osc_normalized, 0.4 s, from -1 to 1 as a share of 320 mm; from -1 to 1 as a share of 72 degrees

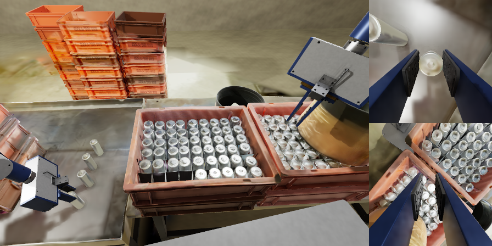R 379 -356 411, -6 27 -96, 82 56 11, 16. L 464 348 67, 7 -22 -97, -96 -27 -1, 31. Base. Head -12 46. Camera 118 -11 721, 69 -14 -71, -20 -98 1

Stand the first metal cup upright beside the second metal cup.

[0.000, 0.000, 0.000, 0.000, 0.000, 0.000, 0.65, 0.000, 0.001, -0.002, 0.000, 0.000, 0.000, -0.06, 0.000, 0.000, 0.000, 0.000, 0.000]
